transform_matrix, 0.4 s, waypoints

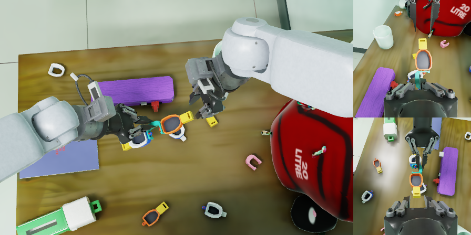R 435 -24 206, -6 31 -95, 98 20 0, 35. L 431 77 129, 14 -64 -76, -98 -22 1, 11. Camera 121 43 1229, 28 -2 -96, -9 -100 0
right matrix: -0.191 0.979 -0.064 0.435 0.928 0.202 0.313 -0.024 0.320 0.001 -0.948 0.206; gripper: 0.035
left matrix: 0.168 -0.976 0.137 0.431 -0.738 -0.217 -0.639 0.077 0.654 0.007 -0.756 0.129; gripper: 0.011

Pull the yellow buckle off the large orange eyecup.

right matrix: -0.186 0.979 -0.088 0.433 0.923 0.205 0.327 -0.012 0.338 -0.020 -0.941 0.173
left matrix: 0.168 -0.976 0.139 0.431 -0.739 -0.218 -0.638 0.077 0.653 0.005 -0.758 0.129; gripper: 0.000
